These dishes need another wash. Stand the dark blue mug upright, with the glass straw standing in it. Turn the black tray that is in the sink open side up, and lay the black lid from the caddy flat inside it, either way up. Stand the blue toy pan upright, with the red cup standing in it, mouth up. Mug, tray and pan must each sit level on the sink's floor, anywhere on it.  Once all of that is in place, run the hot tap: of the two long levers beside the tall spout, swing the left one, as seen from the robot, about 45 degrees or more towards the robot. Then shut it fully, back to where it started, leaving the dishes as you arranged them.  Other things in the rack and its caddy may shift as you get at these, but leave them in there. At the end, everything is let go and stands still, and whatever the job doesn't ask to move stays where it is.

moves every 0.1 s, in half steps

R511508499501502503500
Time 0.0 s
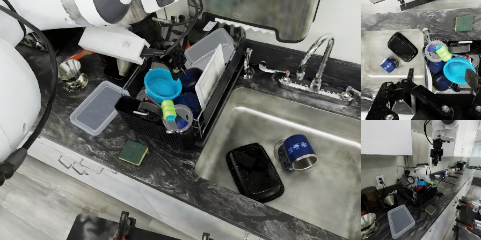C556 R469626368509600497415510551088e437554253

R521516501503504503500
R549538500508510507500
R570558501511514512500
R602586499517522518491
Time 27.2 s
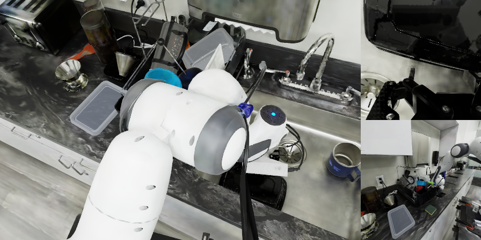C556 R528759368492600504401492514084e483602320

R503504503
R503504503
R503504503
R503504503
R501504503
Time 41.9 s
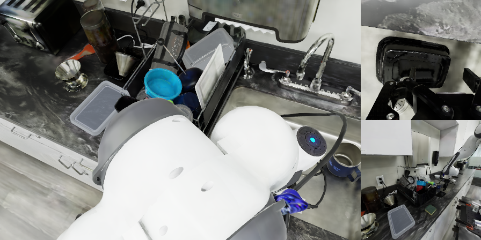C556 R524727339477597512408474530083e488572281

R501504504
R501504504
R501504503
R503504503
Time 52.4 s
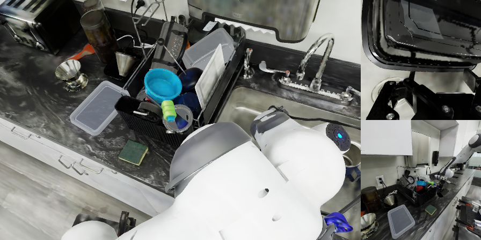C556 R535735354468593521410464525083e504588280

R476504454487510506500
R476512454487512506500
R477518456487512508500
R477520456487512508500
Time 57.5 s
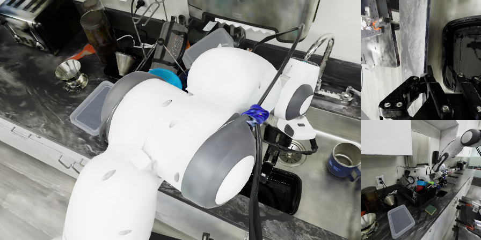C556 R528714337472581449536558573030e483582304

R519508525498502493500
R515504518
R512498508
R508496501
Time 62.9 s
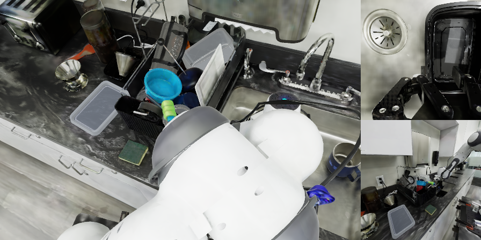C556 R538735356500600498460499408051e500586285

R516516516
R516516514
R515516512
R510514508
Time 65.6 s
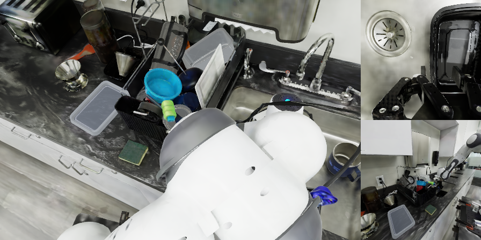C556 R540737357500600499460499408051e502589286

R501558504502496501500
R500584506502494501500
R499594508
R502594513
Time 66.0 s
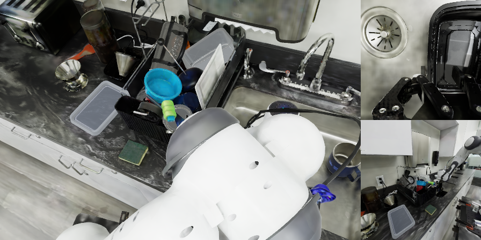C556 R539745356501600499463500407051e503592289

R507576517
R510558520
R511538518
R511526518
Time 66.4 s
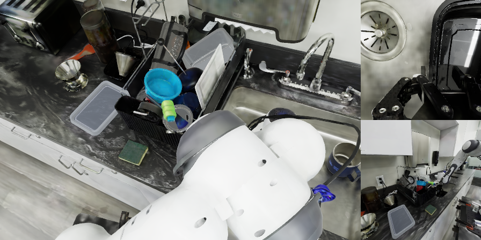C556 R538751356500600500464500407051e505597291

R509520516
R508518513
R508520513500504500460
R506520513500504500460
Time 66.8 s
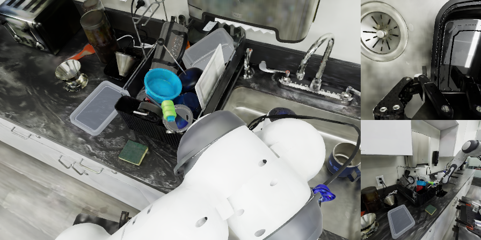C556 R539751357500600500464500407042e506598291

R505520510500504500460
R504516508499504502464
R502510505499504502474
R500500500499502502482
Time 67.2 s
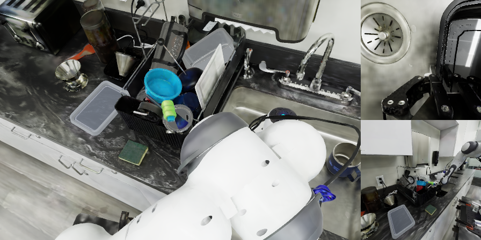C556 R540753358501600500463501407018e506600292

R498502499499502502482
R496502499499500502482
R497492501
R499482504
R501456509
R502434511
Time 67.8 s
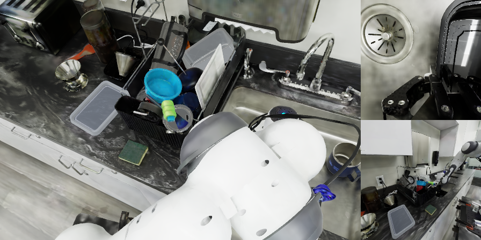C556 R541751360501600501463501407017e506599292

R501428509
R499430504497502503484
R496448494496500505485
R489466488498500506487
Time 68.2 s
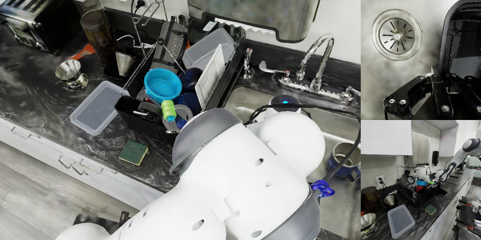C556 R543744363502600501462502408012e504596291

R487478483498498506488
R488482481498498506488
R488482481498498506490
R487482483498498506490
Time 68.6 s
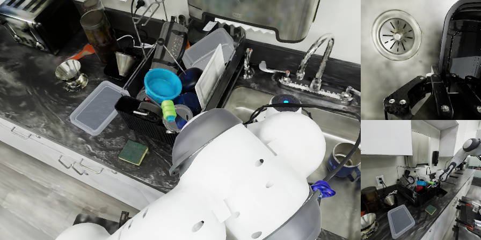C556 R542744363502600501461501408012e504595290

R487482483498498506490
R490484486
R493488489
R496492494
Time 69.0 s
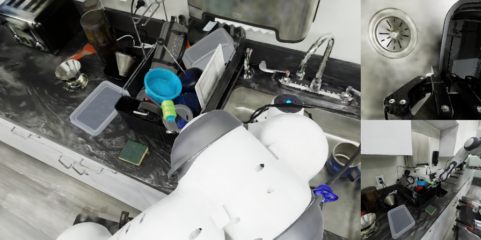C556 R541742361500600500462500408012e504594289

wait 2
R501502503
R503504503
R503504503
R503504503
R503504503
R503504503
R503504503
R503504503
R503504503
R503504503
R503504503
R503504503
R503504503
R505504504500506500490
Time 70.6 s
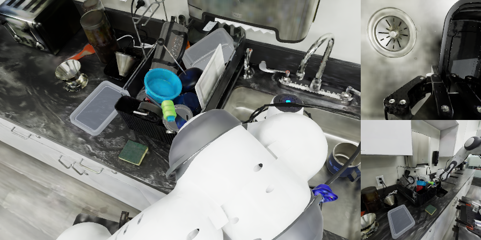C556 R541741360500600500462500407012e504593289

R505504504499514502490
R509502503499530504490
R513502505500546506490
R519500506499566508490
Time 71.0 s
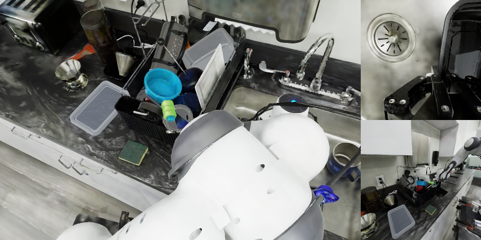C556 R542742361497600501449499414012e504594289

R523502508499582510490
R523502508497596514490
R521504507495602513490
R510508501495606515490
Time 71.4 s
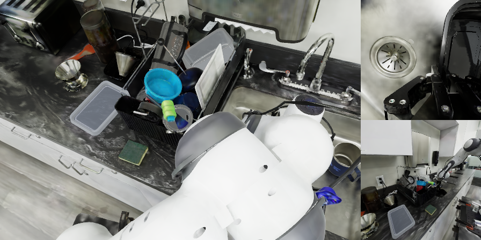C556 R545742362491600504420495440012e505595289

R499510496493606514490
R482514485490606516490
R470516477488606515490
R459520471487600513490
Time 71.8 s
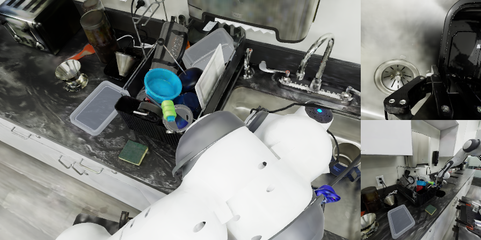C556 R544744360484598507401484495012e505596290

R452522467487594513490
R454524467489580509490
R460526469492568506490
R470526475493550502490
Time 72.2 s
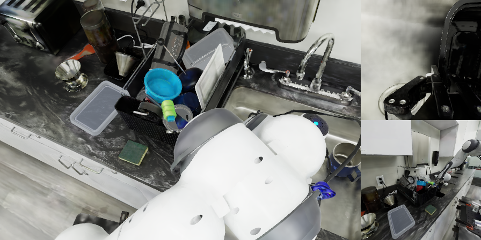C556 R539748357480598509407478530012e505596291

R477526480496536501490
R486522487496522499490
R491520490497514497490
R494514494499510497490
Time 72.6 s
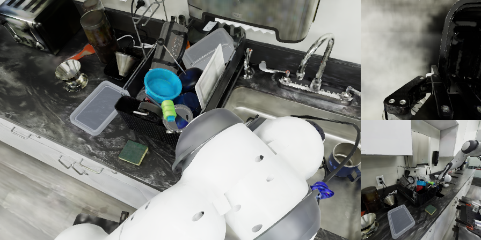C556 R536752355480597509412478542012e505598292

R495508496499508497490
R497504497499506496490
R497504497499506496490
R497504497499506496532
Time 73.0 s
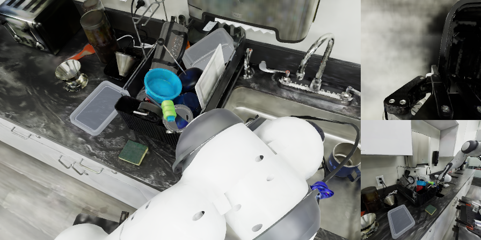C556 R536752355479597509412477543012e505598292

R497504497499506496532
R495502496499504497530
R495500496499502497521
R497498497498500499511
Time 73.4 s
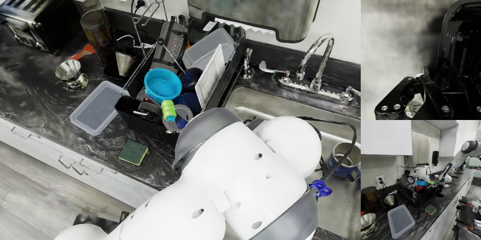C556 R536753355481598510413479545043e505598293

R499496496
R501494496
R501494496
R501494496
R501494498
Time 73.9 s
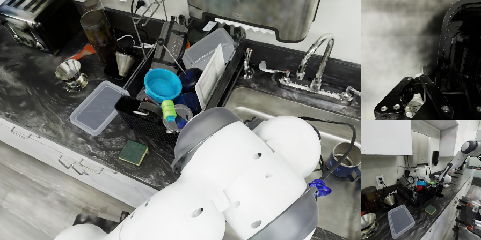C556 R536754355481598510413479545044e505598293

R501494498
R501494498
R499496497
R497498497
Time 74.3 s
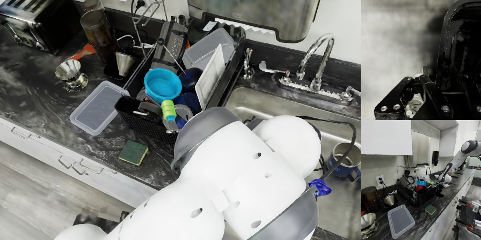C556 R536753355482598509413480545044e504598293

R497498497
R497500497
hold
hold
hold
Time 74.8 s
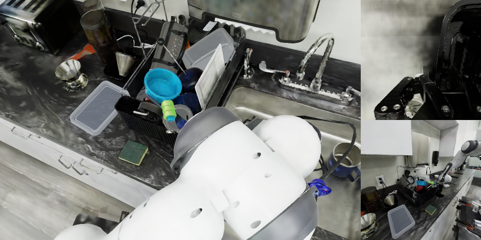C556 R536753355481598509413479545044e504597293

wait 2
R503490499
R503482497
R506456496
R506432494
R503394492498496499500
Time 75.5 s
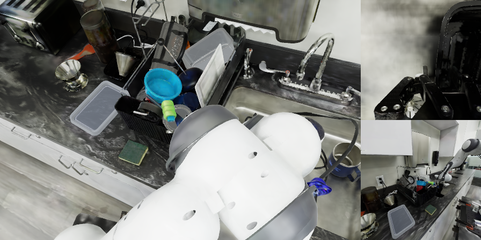C556 R537748354482598508413480545044e502593292

R498362493496494501500
R487332494494488500500
R479312495491486501500
R466304495491482501500
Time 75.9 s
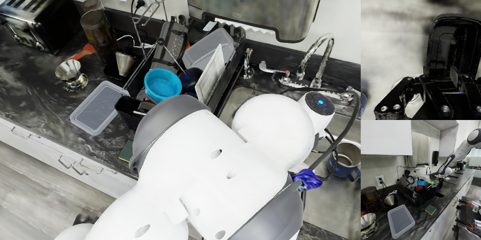C556 R538728354481598503411482541044e495582288

R457302496491480501500
R440312503497478503500
R425322508501474504500
R403336517510470508500
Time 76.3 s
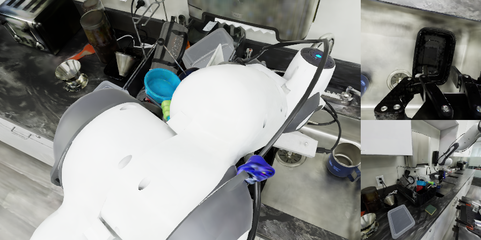C556 R530696354481598495407484533044e477566282

R388346523515466512500
R376354529521464513500
R369356531523462514500
R367370537525462513505
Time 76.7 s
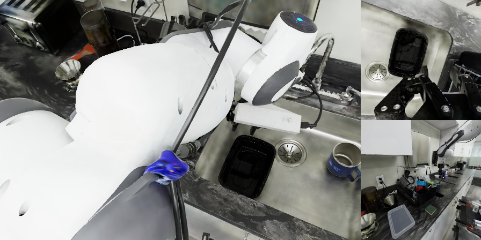C556 R512674358475597497405476517044e460558276

R366382541525462513505
R365410549523464512506
R366434558521464513500
R370468565519464513500
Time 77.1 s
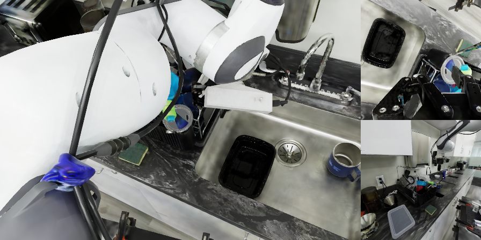C556 R492660363470595499405470501050e447555272

R372492572516466514500
R389508570516470514500
R403514566514472513500
R431512559515478512500
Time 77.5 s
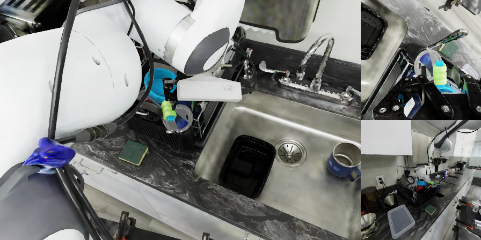C556 R475660369466594497407466488050e444555272

R451510555513482511500
R475506548514488509500
R489504545514492507500
R496500543514494507500
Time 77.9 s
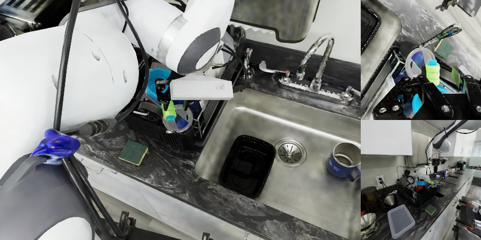C556 R471662370464593495408464485050e444555273

R498498542515494505500
R498498542515494505500
R498498542515494505500
R498498535511494504500
